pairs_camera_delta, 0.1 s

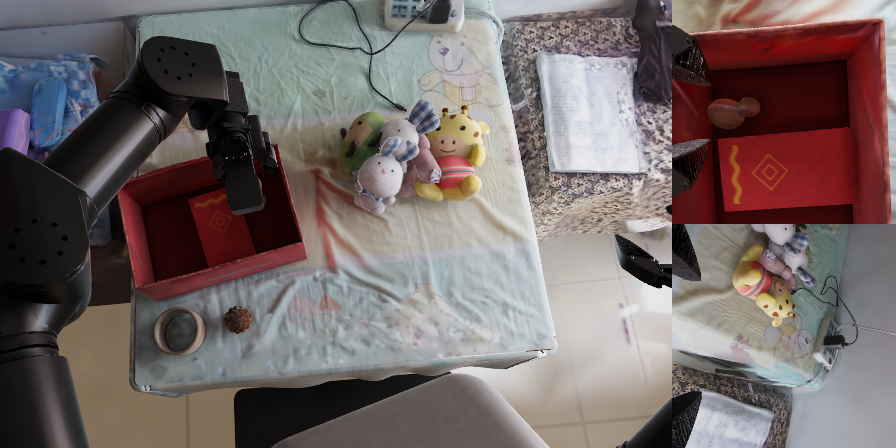R 448 -7 800, -39 -53 76, 89 -44 15, 92. L -154 -86 945, -4 28 96, -97 20 -10, 48. Camera 992, 0 -28 -96

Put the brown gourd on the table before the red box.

L: position x=-1 y=+0 z=+8 rotation rx=+0.3 ry=+0.7 rz=+0.3 grip=-1
